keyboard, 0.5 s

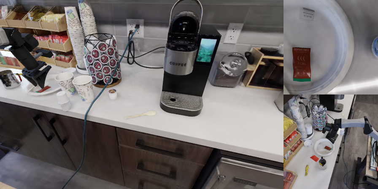R -534 380 604, 12 97 23, 91 -1 -41, 50. Camera 453, 0 59 81, 100 0 0

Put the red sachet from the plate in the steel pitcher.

> f5 w4 x1
